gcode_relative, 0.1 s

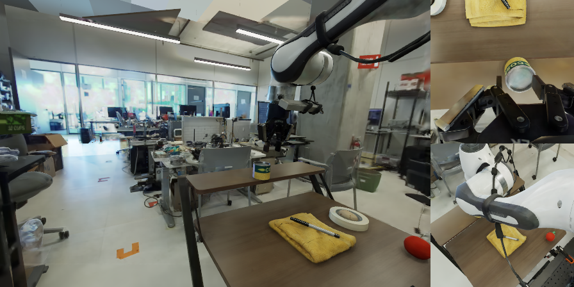R 766 81 245, 9 1 -100, -1 100 0, 51. Camera 267 526 368, 90 -39 -17, -39 -92 3

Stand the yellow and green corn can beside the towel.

G91 G1 X0.8 Y1.2 Z-0.2 A0.0 B-0.1 C-0.1 S50.9
